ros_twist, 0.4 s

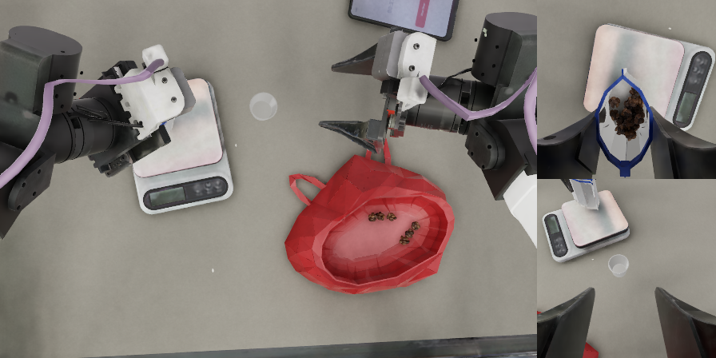R 418 -128 141, 19 92 -35, 98 -20 1, 68. L 382 109 99, 27 -56 -78, -90 -45 1, 46. Camera 302 0 706, 2 -9 -100, 2 -100 9

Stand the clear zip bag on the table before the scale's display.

right_twist: {linear: {x: 0.000, y: 0.000, z: 0.000}, angular: {x: 0.00, y: 0.00, z: 0.00}}
right_gripper: {position: 0.069}
left_twist: {linear: {x: 0.015, y: -0.097, z: 0.006}, angular: {x: -0.01, y: -0.02, z: -0.01}}
left_gripper: {position: 0.039}
